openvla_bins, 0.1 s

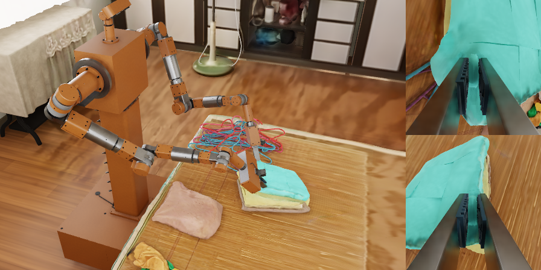R 257 208 1803, 60 51 62, 4 76 -65, 9. L 257 109 2003, 21 97 10, 1 10 -99, 9. Camera 1350, 0 -83 -56

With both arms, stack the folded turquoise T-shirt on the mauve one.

119 120 121 141 133 124 0 121 118 117 125 134 125 0
